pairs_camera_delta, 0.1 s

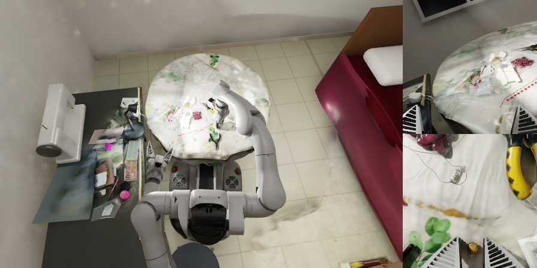R 111 -56 1477, -1 46 89, 71 -63 33, 29. L -227 69 1292, 2 -67 74, 94 26 21, 119. Camera 1300, 0 -46 -89

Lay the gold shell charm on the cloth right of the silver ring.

R: position x=+1 y=+0 z=+0 rotation rx=+0.0 ry=+0.1 rz=+0.0 grip=-9
